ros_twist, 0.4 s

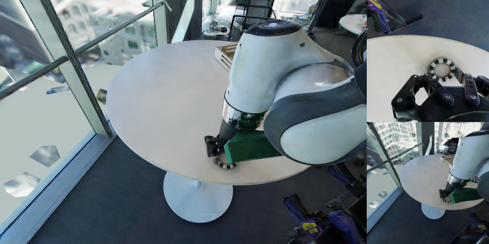R 451 255 11, -1 0 -100, 34 94 0, 60. Camera 276 493 443, 60 -33 -73, -48 -88 1

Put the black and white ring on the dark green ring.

twist: {linear: {x: 0.004, y: -0.011, z: 0.051}, angular: {x: 0.00, y: -0.01, z: 0.00}}
gripper: {position: 0.020}
